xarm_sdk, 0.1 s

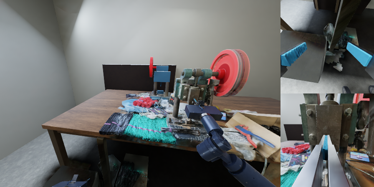R 730 -362 221, 97 -13 18, -14 -99 0, 0. L 568 398 -310, 72 -2 -69, -1 -100 3, 92. Base. Camera 133 -1 463, 95 0 -31, 1 -100 1
right.set_servo_cartesian([730.4, -362.1, 221.3, 0.3, -79.6, 172.0])
right.set_gripper_position(0)
left.set_servo_cartesian([567.8, 397.7, -310.2, 177.9, -46.0, 1.0])
left.set_gripper_position(846)
base.move(0.0, 0.0, 0.0)

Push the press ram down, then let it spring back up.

right.set_servo_cartesian([730.3, -362.0, 219.2, 0.3, -79.6, 172.0])
left.set_servo_cartesian([567.8, 397.7, -310.3, 177.9, -46.0, 1.0])
